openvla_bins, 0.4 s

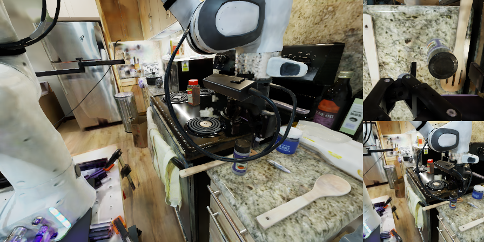R 176 49 395, 6 90 43, -34 -39 86, 72. Camera 356, -7 -89 -45

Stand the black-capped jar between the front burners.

129 143 135 128 128 128 208
